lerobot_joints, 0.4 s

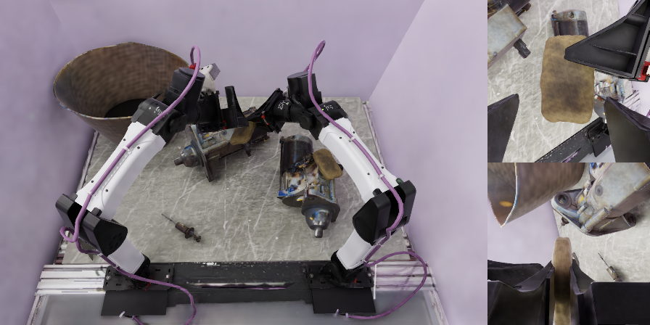R joints 25 96 97 -38 -22 65, 377 -28 302, 51 64 -57, -22 -54 -81, 11. L joints -32 93 105 -49 13 -34, 336 29 334, 55 -60 -58, -27 -78 56, 88. Camera -165 20 960, 52 -3 -86, -1 -100 3
{"right_j1.pos": 24.8, "right_j2.pos": 96.4, "right_j3.pos": 96.9, "right_j4.pos": -38.2, "right_j5.pos": -21.8, "right_j6.pos": 64.6, "right_grip.pos": 13, "left_j1.pos": -31.7, "left_j2.pos": 92.8, "left_j3.pos": 104.7, "left_j4.pos": -48.6, "left_j5.pos": 13.0, "left_j6.pos": -34.3, "left_grip.pos": 99}

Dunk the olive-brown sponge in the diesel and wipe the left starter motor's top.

{"right_j1.pos": 24.8, "right_j2.pos": 96.4, "right_j3.pos": 96.9, "right_j4.pos": -38.4, "right_j5.pos": -21.8, "right_j6.pos": 64.6, "right_grip.pos": 0, "left_j1.pos": -34.3, "left_j2.pos": 92.5, "left_j3.pos": 98.5, "left_j4.pos": -41.1, "left_j5.pos": 11.5, "left_j6.pos": -34.8, "left_grip.pos": 100}
